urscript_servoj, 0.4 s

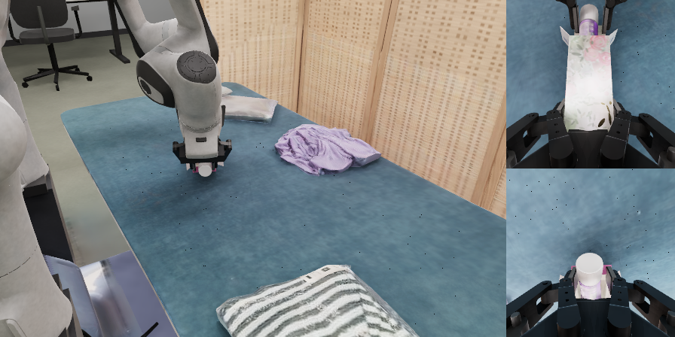R joints 24 22 14 -136 103 169 2, 410 52 41, 17 47 -87, -93 36 1, 38. L joints -7 23 9 -131 -44 132 103, 460 187 43, -18 -47 -86, -94 34 1, 53. Camera 117 -770 517, 40 77 -49, 89 -46 0
servoj([0.4246, 0.3817, 0.2459, -2.3757, 1.7938, 2.9475, 0.0269]) # right
rq_move(142) # right
servoj([-0.1302, 0.3985, 0.1647, -2.2933, -0.7742, 2.3016, 1.7943]) # left
rq_move(95) # left

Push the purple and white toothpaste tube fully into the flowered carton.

servoj([0.3337, 0.2852, 0.1820, -2.5186, 1.9170, 2.7761, -0.2333]) # right
rq_move(213) # left
